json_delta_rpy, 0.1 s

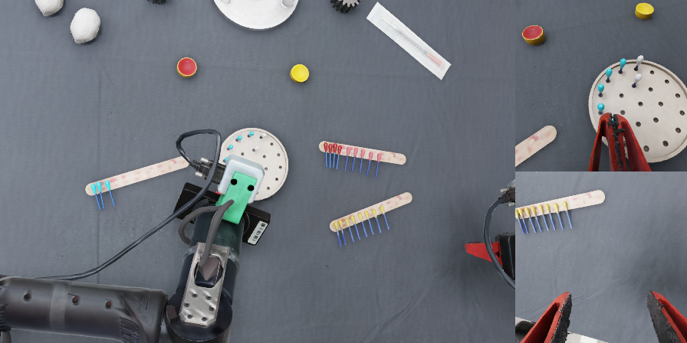R 256 -262 126, 7 19 -98, 15 -97 -18, 49. L 359 62 52, 71 -29 -64, -37 -93 1, 4. Camera 300 191 719, 9 -24 -97, -3 -97 24

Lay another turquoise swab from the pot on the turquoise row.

{"right": {"grip": 0.51}, "left": {"position": {"x": 1.4, "y": 1.2, "z": 8.2}, "grip": 0.00}}
